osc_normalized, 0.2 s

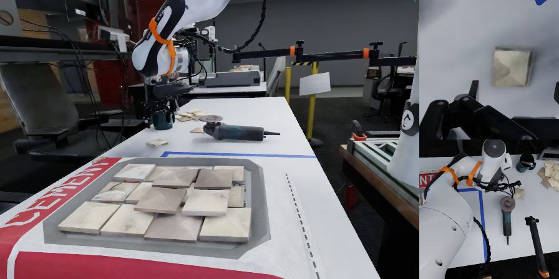R 713 -357 82, 15 -13 -98, 56 83 -2, 88. Camera 307 488 310, 22 -92 -31, -97 -22 -6

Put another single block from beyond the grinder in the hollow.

[0.000, -0.001, -0.004, 0.006, 0.010, 0.004, -1.00]
